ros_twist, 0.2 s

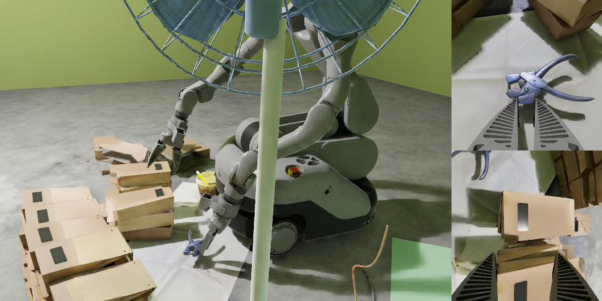R 545 -212 254, 39 0 -92, 92 -5 39, 110. L 467 163 69, 34 -24 -91, -66 -75 -5, 30. Camera 834 1425 936, -32 -88 -34, -94 34 0

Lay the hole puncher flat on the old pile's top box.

right_twist: {linear: {x: -0.068, y: 0.158, z: -0.021}, angular: {x: 0.63, y: 0.38, z: -0.06}}
right_gripper: {position: 0.112}
left_twist: {linear: {x: 0.000, y: 0.000, z: 0.000}, angular: {x: 0.00, y: 0.00, z: 0.00}}
left_gripper: {position: 0.020}
